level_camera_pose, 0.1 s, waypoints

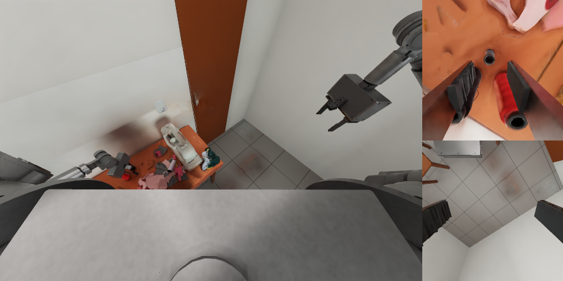R 525 405 365, 1 100 -1, 0 1 100, 96. L -647 931 299, 0 100 0, -6 0 -100, 36. Base. Camera 1038, 0 85 53, 100 0 0
R631601341501600499500501600096 L338733325500600500494500400036 B500500500

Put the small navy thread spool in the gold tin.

L338733326500600500493500400036 B500500499
